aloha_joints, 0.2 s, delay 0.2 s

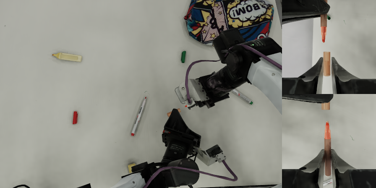R joints 12 106 81 -71 -30 -100, 304 -179 90, -20 48 -86, 93 37 -1, 10. L joints -74 119 57 40 -46 59, 260 -108 82, 86 -44 -27, -35 -11 -93, 11. Camera 143 0 758, 27 -1 -96, -4 -100 -1
[-1.294, 2.077, 0.988, 0.690, -0.797, 1.029, 0.13, 0.208, 1.852, 1.413, -1.234, -0.525, -1.744, 0.12]

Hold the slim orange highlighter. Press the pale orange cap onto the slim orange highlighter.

[-1.294, 2.077, 0.987, 0.690, -0.797, 1.029, 0.00, 0.276, 1.813, 1.376, -1.188, -0.464, -1.639, 0.00]
